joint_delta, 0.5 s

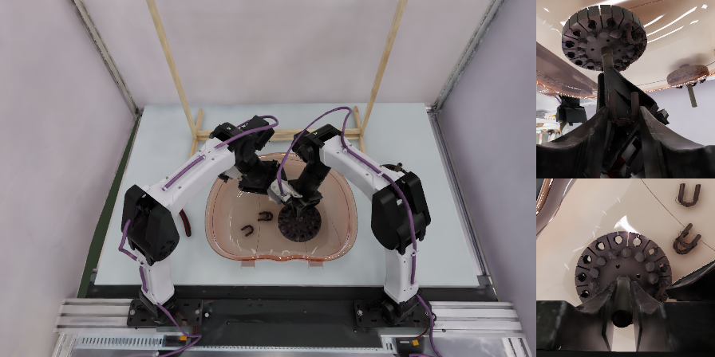R joints 32 113 97 -84 -38 -99, 245 -55 135, -45 45 -77, 77 63 -8, 15. L joints -38 109 102 -71 18 -111, 280 -12 195, -3 -37 -93, 95 -30 9, 30. Camera -160 -7 976, 52 3 -85, 1 -100 -4

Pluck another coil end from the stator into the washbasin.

R505518508539501499485 L563506426491461564470
